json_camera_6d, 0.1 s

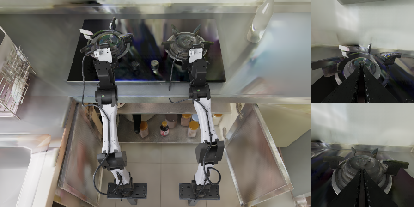R 164 -251 1086, -10 -85 52, 99 -10 3, 6. L -219 -239 1011, -15 -87 47, 99 -15 5, 6. Camera 1218, -2 -52 -85
{"right": {"position": [0.164, -0.251, 1.086], "rotation": [-0.025, -0.521, -0.853, 0.995, -0.096, 0.029], "gripper": 0.006}, "left": {"position": [-0.219, -0.239, 1.011], "rotation": [-0.021, -0.471, -0.882, 0.988, -0.146, 0.055], "gripper": 0.006}}

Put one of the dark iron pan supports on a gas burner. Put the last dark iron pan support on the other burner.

{"right": {"position": [0.163, -0.242, 1.102], "rotation": [-0.037, -0.654, -0.756, 0.994, -0.100, 0.039], "gripper": 0.046}, "left": {"position": [-0.222, -0.255, 1.007], "rotation": [-0.002, -0.387, -0.922, 0.990, -0.128, 0.052], "gripper": 0.000}}
